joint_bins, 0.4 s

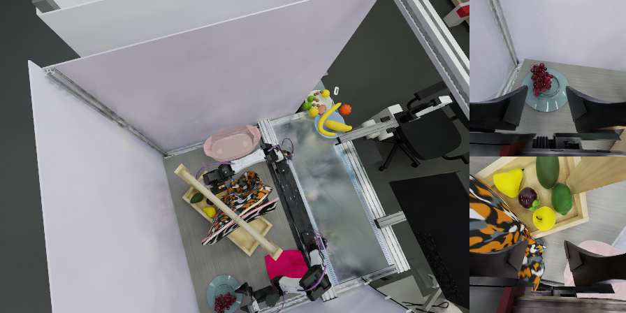R joints 5 115 107 -55 -5 -5, 459 -252 160, 43 13 -89, 20 -98 -4, 85. L joints 14 112 52 57 11 -6, 523 402 145, 100 6 -6, 6 -99 11, 85. Camera 389 -95 1432, -7 -22 -97, -95 30 0

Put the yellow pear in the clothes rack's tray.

127 127 132 122 128 132 255 128 128 128 128 128 128 255
